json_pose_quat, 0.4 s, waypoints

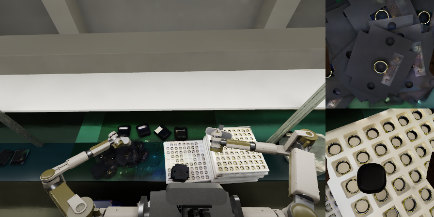R 527 -291 323, 47 -36 -81, -42 -89 16, 84. L 529 419 136, 22 0 -98, -1 -100 0, 83. Camera -48 70 1342, 62 3 -79, 1 -100 -3
{"right": {"position": [0.527, -0.291, 0.323], "rotation": [0.138, 0.933, -0.183, 0.279], "gripper": 0.084}, "left": {"position": [0.529, 0.419, 0.136], "rotation": [0.001, 0.994, -0.003, 0.111], "gripper": 0.083}}

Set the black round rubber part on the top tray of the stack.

{"right": {"position": [0.527, -0.289, 0.337], "rotation": [0.137, 0.931, -0.186, 0.281]}, "left": {"position": [0.527, 0.423, 0.135], "rotation": [0.001, 0.994, 0.000, 0.110], "gripper": 0.084}}
